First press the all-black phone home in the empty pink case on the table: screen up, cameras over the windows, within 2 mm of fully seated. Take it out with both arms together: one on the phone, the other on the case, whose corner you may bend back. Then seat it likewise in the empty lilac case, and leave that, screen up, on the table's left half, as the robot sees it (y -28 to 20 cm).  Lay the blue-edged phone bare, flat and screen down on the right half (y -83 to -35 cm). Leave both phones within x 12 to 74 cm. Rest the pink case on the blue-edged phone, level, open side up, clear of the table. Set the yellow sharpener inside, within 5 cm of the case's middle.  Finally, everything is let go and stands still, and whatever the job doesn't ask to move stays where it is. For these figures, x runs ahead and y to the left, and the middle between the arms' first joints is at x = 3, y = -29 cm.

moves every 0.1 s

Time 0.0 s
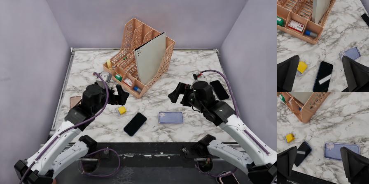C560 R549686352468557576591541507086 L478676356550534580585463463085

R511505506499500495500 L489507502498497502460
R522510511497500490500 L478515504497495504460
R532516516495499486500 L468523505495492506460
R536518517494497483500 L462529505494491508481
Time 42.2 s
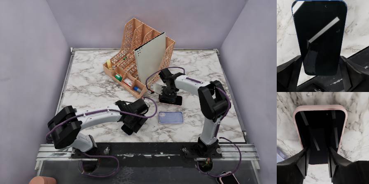C560 R551736372493599511516491598033 L492728329518596521577500436071

R499533503
R499533503
R499533503
R499533503
R499533503
R499533503
R499533503
R499533503
R499533503
R499533503
R499523503 L506492503500501492490
R499514503 L512483506499502485490
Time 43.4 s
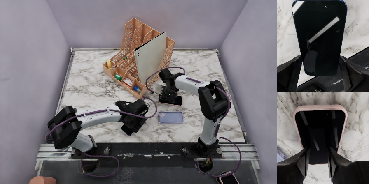C560 R551736372493599511516490598033 L492728329519596521577499436071

R499505503 L517473507499504478490
R499495503 L523465510499505472490
R500483503 L526463509500507470490
R499471504 L527464507499508469490
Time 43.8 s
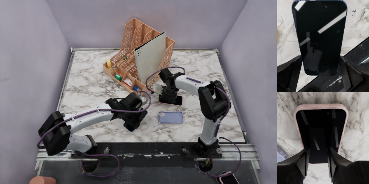C560 R551735372494599509516492598033 L495720333540589522575482436071

R498464504502503501500 L528464506499509469490
R497460504504505503500 L530462506499509468490
R497463501506511509500 L531459506500510466490
R494467500507516514500 L532457506501510465490
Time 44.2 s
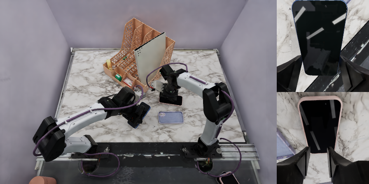C560 R551727371492599511519490598033 L500712335561577519567463436071

R492472499508519519540 L532455506501510464490
R492478497507521521540 L533452507502510464490
R490481498507522522540 L534450507502510463490
R487481501508522523515 L533447507502510463490
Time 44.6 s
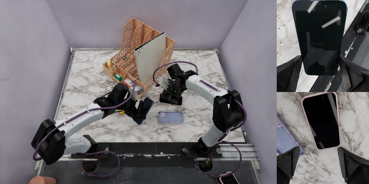C560 R552721368479596519538490592078 L506705338580559516553446434071

R486479503509522524511 L532445506503510462490
R485477504509521525500 L530444506503510462490
R485476504509520526500 L529444506503510462490
R484475505508519527500 L528445506503510463490
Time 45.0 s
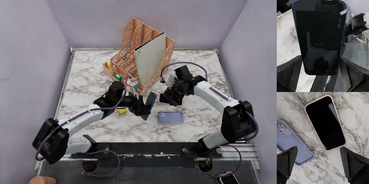C560 R551716365466589530556494583084 L513695341593533513533433434071

R484475505507518528500 L526444506504510463490
R484473505507518529500 L524441506505510463490
R484472506507517529500 L521440506506509464490
R484471505508517530500 L518440505507508464490
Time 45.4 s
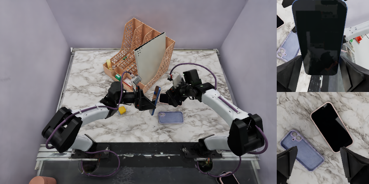C560 R550711363453578540569504572084 L521687345599506510511424436071

R483469505507514531500 L511449501508507472490
R483468505507512532500 L504459496509506480490
R484466505506510532500 L499468493509505487490
R484464504506509532500 L498475493508504491490
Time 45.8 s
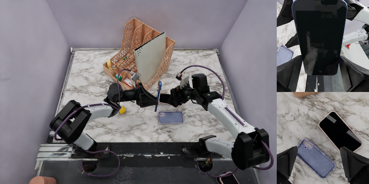C560 R548706361441563550575520563084 L523679345599490507497425434071

R484463503506508532500 L498482495506503494490
R484462502507508533500 L499487495505503496490
R484460501506505533500 L499489497505502497490
R485458500506503534500 L499492499504501498490
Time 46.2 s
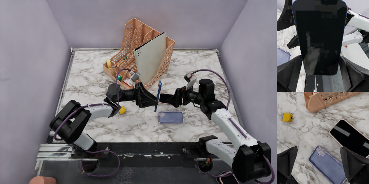C560 R546700359431545557572539557084 L523676344599486503492427432071

R486454500507500534500 L499494500503500498490
R486454498507499534500 L500495501
R486452495507496533500 L500496502
R486449493507494532500 L500498502
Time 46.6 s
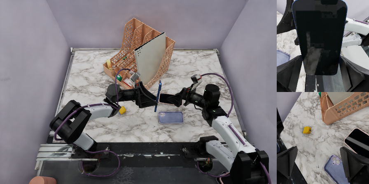C560 R544693357422522559560557556084 L522675343599485503491429431071

R487446492508491532500 L500499502
R489445490508489531500 L500499502
R489443486508486529500 L500499502
R490443484507484526500 L500499502
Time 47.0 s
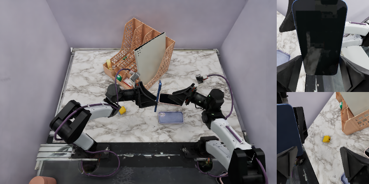C560 R541683354415499553538569561084 L522675344599485503491429431071

R492452486507486519500 L500499502
R490457487507487516500 L500499502
R490464488506488513500 L500499501
R489468490505489512500 L501499501
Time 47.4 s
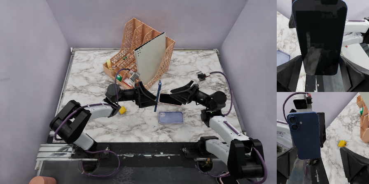C560 R539674352411485542520572566085 L522675344599485503491429431071

R491473492505492510500
R489477494505494507500
R488480497505497505500
R487484500504499504500
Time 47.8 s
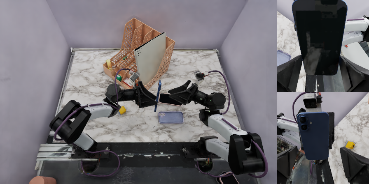C560 R536671349408481535511572568085 L522675344599485503491429431071

R488485504504501503500
R490485509504503503500
R490485511504504503500
R491484512505504503500
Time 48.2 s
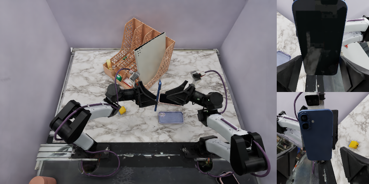C560 R533671347408481533509573568085 L522675344599484504491429430071

R494485512505505503500
R497486512504505503500
R498487512504505503500
R498487510504504503500
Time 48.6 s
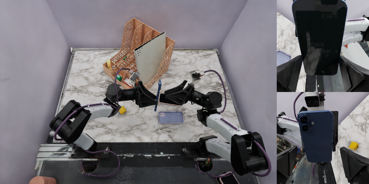C560 R532670348408480534510573568085 L522675344599484504491429430071

R498486510504504503500
R499488508504503503500
R500491505504502502500
R500495502503501501500
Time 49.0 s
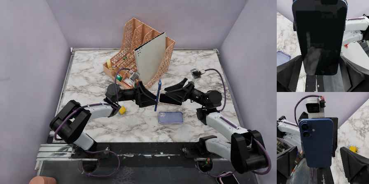C560 R532668350410478536510571569085 L522675344599484504491429430071

R500497500
R500497499
hold
hold
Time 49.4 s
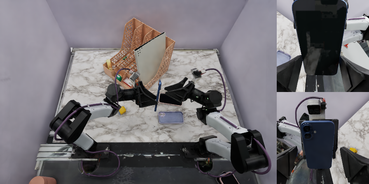C560 R532667351410477536510570570085 L522675344599485504491428431071

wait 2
R495501497
R491501494499498498500
R487501496
R486500499
R488501504
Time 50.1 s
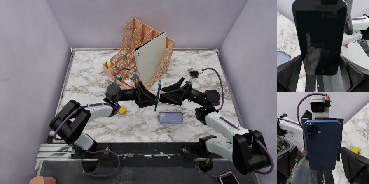C560 R528666349408477533508569572085 L522675344599485504491428431071

R489503505498503500500
R491504506497503500500
R492505507497503500500
R492505508497502499500
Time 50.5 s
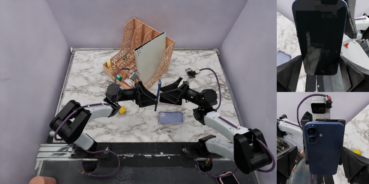C560 R525666349409477534509569572085 L522675345599484505492428431071

R491505507497502499500
R492505505497501499500
R494505502497500499500 L500500496
R495505500497499499500 L501500494500503501490
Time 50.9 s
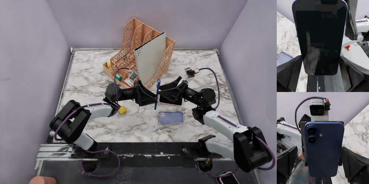C560 R524666351410476536511569572085 L522675347598484507494428431071

R495505499497498499500 L501500494500503501490
R496505499497498499500 L501500494500503501490
R496505499497498499500 L501501494500503500490
R496505499497498499500 L502500494501503500490
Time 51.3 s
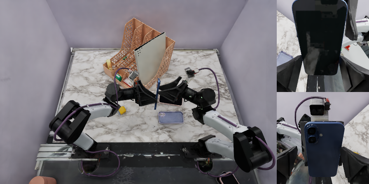C560 R524666351410476536511569572085 L522675347598485508494428431071

R496505499497498499500 L501500494501503500490
R496505499497498499500 L501500494501503500490
R498505501496498499500 L501500494501503500490
R500505502496498499500 L502500494501503500490
R503505504496498498500 L502500494501503500490
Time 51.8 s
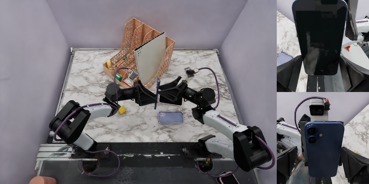C560 R524666351410477536511569572085 L522675347598485508494428431071

R505505505495497498500 L502500493501504500490
R504505504495497498500 L502500493501504500490
R503505502496498499500 L502500493501504500490
R502505499496498499500
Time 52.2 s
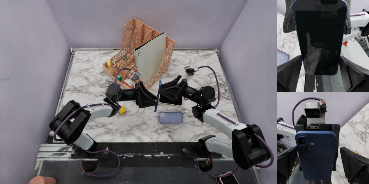C560 R524666353409478535511569571085 L523675343599485501490428431071

R502504499496498500500 L498500506
R502504499496498500500 L498500507500496499490
R502504499496498500500 L498500507500497499490
R502504499497499500500 L499500506500497499490
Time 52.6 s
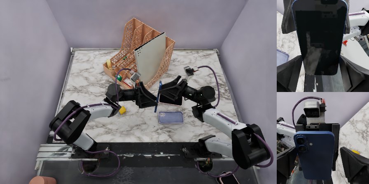C560 R524667352409478535510571570085 L523675343599485501490429431071

R502503499 L499500505
R502503500 L499500505
R501503500 L499501505
R501503500 L499502503
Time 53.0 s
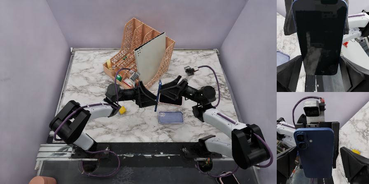C560 R525666352409479535509571569085 L522674344599484503490429430071

R500503499 L500502502
R500503499 L500503500
R500503499 L500504499
R500502499 L500504499
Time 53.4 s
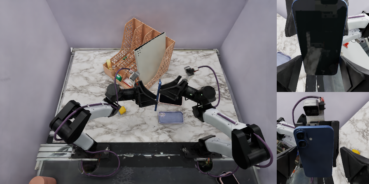C560 R525667352409479535510572569085 L522674344599483503491429430071

L500504499
L500503499
L500503499
L500503499
L500503499
L500503499
L500503499
L500503499
L500502499
L500502499
R501499497501500500500 L500502499
R502498495502500500500 L500502499
R503497493503501500500
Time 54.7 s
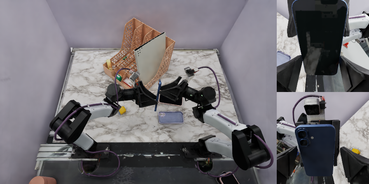C560 R525667351409479535510572569085 L522675344599484504491429430071

R503496492503501499500
R502498495
hold
R500503502
